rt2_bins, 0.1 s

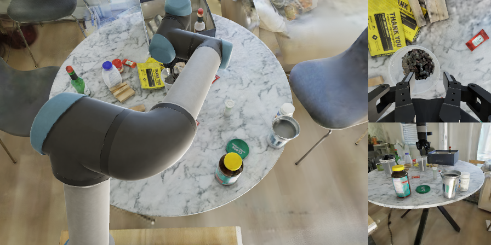R 695 -103 156, 1 0 -100, 7 -100 0, 46. Camera 60 -114 943, 46 0 -89, -1 -100 0

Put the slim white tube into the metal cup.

0 119 113 128 128 129 137 80
